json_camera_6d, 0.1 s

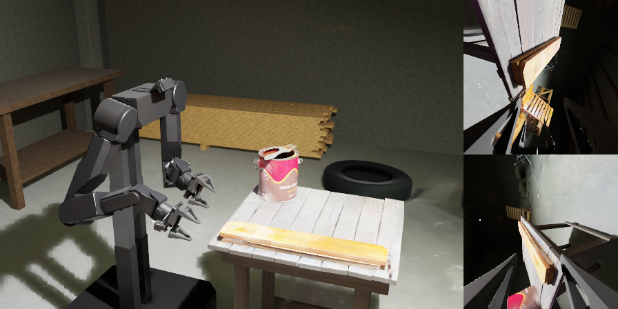R -129 253 1616, 84 52 -18, -43 82 39, 71. L -79 161 1788, 75 53 -39, 38 -83 -40, 71. Base. Camera 888, 0 -94 -34
{"right": {"position": [-0.129, 0.253, 1.616], "rotation": [-0.347, 0.247, -0.905, -0.425, 0.818, 0.386], "gripper": 0.071}, "left": {"position": [-0.079, 0.161, 1.788], "rotation": [0.535, -0.152, 0.831, 0.384, -0.832, -0.400], "gripper": 0.071}, "base": [0.000, 0.000, 0.000]}

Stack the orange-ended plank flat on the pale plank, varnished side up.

{"right": {"position": [-0.129, 0.253, 1.616], "rotation": [-0.347, 0.247, -0.905, -0.425, 0.818, 0.387], "gripper": 0.071}, "left": {"position": [-0.082, 0.156, 1.796], "rotation": [0.538, -0.155, 0.828, 0.376, -0.836, -0.401], "gripper": 0.071}, "base": [0.000, 0.000, 0.000]}
